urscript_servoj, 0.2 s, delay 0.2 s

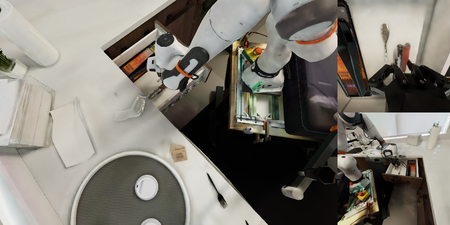R joints 46 30 -30 -134 43 158 -71, 486 93 -109, 1 2 -100, -77 64 0, 39. Camera 405 522 737, 4 -29 -96, -99 -15 0
servoj([0.8059, 0.5304, -0.5263, -2.3432, 0.7435, 2.7497, -1.2414])
rq_move(141)

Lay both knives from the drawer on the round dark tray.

servoj([0.9378, 0.2315, -0.7429, -2.5500, 0.4990, 2.7455, -1.1303])
rq_move(255)
